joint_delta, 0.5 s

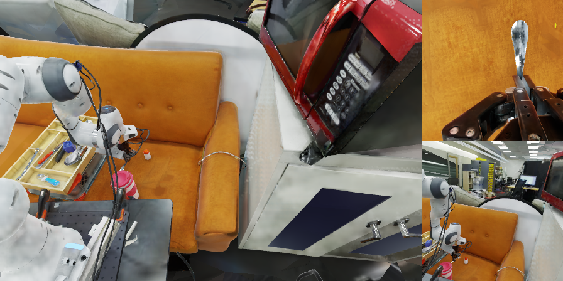R joints 1 77 1 -97 12 170 7, 513 6 106, -7 4 -100, 32 95 1, 6. Camera -125 -418 1092, 61 -2 -80, -3 -100 0

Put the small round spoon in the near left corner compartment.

R508477493474502495504494
